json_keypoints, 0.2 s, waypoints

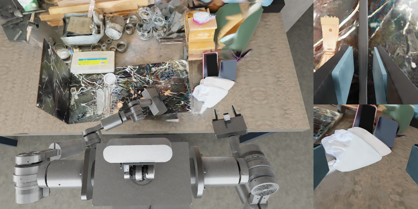R 312 -409 137, 93 1 -37, 13 -95 29, 82. L 418 -100 24, 32 -60 -73, -88 -47 -1, 19. Camera -8 -44 1207, 32 0 -95, -2 -100 0
{"right": {"points": [200.3, -410.1, 181.3, 305.3, -360.4, 122.0, 318.2, -457.3, 151.5]}, "left": {"points": [378.7, -27.5, 111.1, 400.3, -108.9, 23.4, 435.1, -90.5, 23.7]}}

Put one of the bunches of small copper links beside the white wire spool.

{"left": {"points": [379.9, -26.1, 132.3, 400.7, -107.9, 44.6, 437.2, -88.6, 45.0]}}
